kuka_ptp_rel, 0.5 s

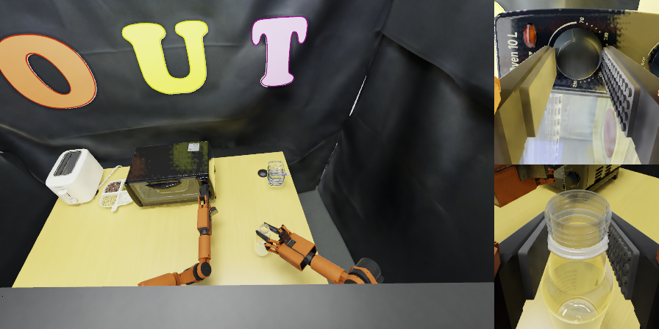R joints 100 -66 -129 -96 41 24 -17, 385 -63 187, 65 64 -42, 70 -71 0, 33. L joints -94 -101 137 -35 119 68 -55, 589 178 140, 99 11 0, 1 -10 -99, 31. Torso joints 42. Base. Camera 56 0 919, 66 -1 -75, -1 -100 0

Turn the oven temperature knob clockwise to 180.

R: GRIP(30.0)
L: PTP_REL {A1 0.53, A2 0.36, A3 -0.49, A4 -1.71, A5 0.55, A6 -1.06, A7 51.61}
L: GRIP(25.7)
